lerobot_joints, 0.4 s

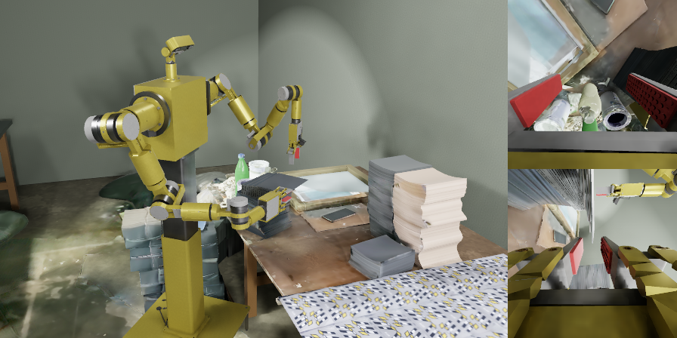R joints -81 110 -97 82 68 -67 5, 493 41 250, 23 97 -3, 2 3 100, 27. L joints -123 -84 109 -115 -26 142 -32, 413 425 261, -1 0 -100, -4 -100 0, 83. Camera 949 -1611 987, -32 88 -34, 94 35 0
{"right_j1.pos": -81.0, "right_j2.pos": 109.7, "right_j3.pos": -97.4, "right_j4.pos": 81.9, "right_j5.pos": 68.2, "right_j6.pos": -67.4, "right_j7.pos": 5.4, "right_grip.pos": 32, "left_j1.pos": -122.8, "left_j2.pos": -83.9, "left_j3.pos": 109.1, "left_j4.pos": -115.1, "left_j5.pos": -26.0, "left_j6.pos": 142.5, "left_j7.pos": -32.1, "left_grip.pos": 100}

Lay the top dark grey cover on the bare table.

{"right_j1.pos": -80.5, "right_j2.pos": 107.5, "right_j3.pos": -102.4, "right_j4.pos": 78.5, "right_j5.pos": 73.9, "right_j6.pos": -61.3, "right_j7.pos": 2.8, "right_grip.pos": 20, "left_j1.pos": -122.8, "left_j2.pos": -83.9, "left_j3.pos": 109.1, "left_j4.pos": -115.1, "left_j5.pos": -26.0, "left_j6.pos": 142.5, "left_j7.pos": -32.1, "left_grip.pos": 100}
